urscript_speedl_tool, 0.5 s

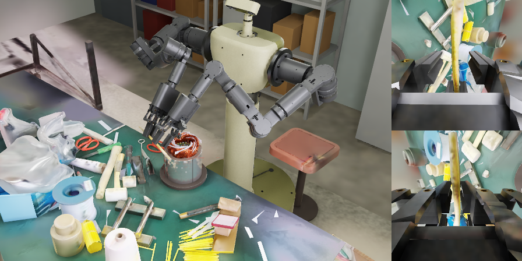R -181 975 1401, -42 73 -54, 57 67 47, 13. L -133 975 1347, -58 75 -32, -58 -66 -48, 42. Camera 1265, 0 56 83, 100 0 0

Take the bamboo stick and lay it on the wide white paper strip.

speedl(in_tool([0.000, 0.000, 0.000, 0.00, 0.00, 0.00]), a=5) # right
rq_move(255) # right
speedl(in_tool([0.004, 0.001, -0.050, 0.00, 0.00, 0.00]), a=5) # left
rq_move(113) # left
